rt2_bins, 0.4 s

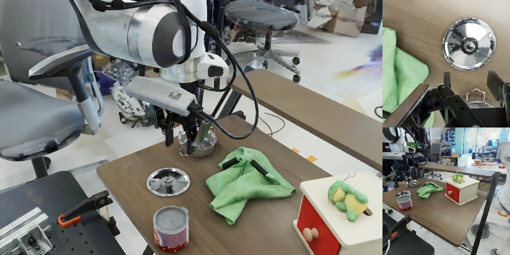R 532 151 93, -3 1 -100, -43 90 2, 52. Camera 205 -400 553, 46 71 -54, 84 -54 0

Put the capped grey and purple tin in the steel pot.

0 81 60 114 128 127 122 0
